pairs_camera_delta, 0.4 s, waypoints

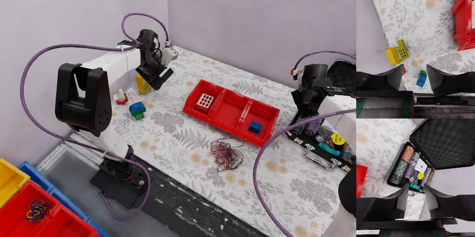R 500 -28 697, 60 -2 80, 76 -31 -57, 44. L -104 -157 810, 21 7 98, 68 71 -20, 70. Camera 706, 0 -58 -81

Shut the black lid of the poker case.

R: position x=+103 y=-36 z=-43 rotation rx=-0.4 ry=+9.5 rz=-24.5 grip=+1 | L: position x=-95 y=+13 z=-3 rotation rx=-1.0 ry=+2.0 rz=+14.7 grip=+1
